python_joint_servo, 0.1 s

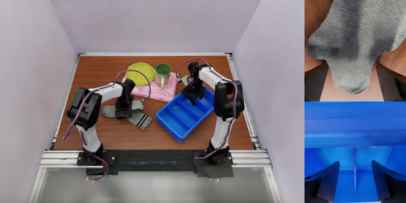R joints 12 112 83 -61 0 -32, 330 -255 51, 0 -1 -100, 70 -72 0, 59. L joints -26 104 63 -49 -1 63, 278 207 13, 0 1 -100, -100 -2 0, 87. Camera -202 13 947, 51 0 -86, 0 -100 0
right.servo_j([0.211, 1.946, 1.448, -1.062, 0.005, -0.562])
right.gripper.move(0.059)
left.servo_j([-0.452, 1.818, 1.104, -0.862, -0.015, 1.100])
left.gripper.move(0.087)

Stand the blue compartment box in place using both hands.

right.servo_j([0.211, 1.951, 1.457, -1.077, 0.001, -0.563])
right.gripper.move(0.058)
left.servo_j([-0.442, 1.818, 1.077, -0.838, -0.012, 1.096])
